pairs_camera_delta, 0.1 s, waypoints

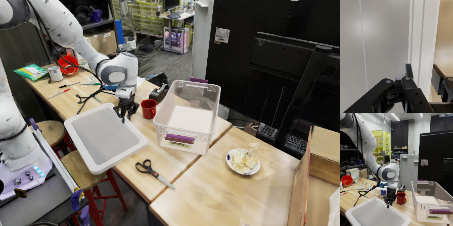R -228 36 1026, -16 85 51, 77 -22 60, 29. Camera 699, 0 -79 -62

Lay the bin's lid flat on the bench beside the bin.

position x=-6 y=+17 z=+8 rotation rx=-0.7 ry=+0.2 rz=+1.3 grip=-29
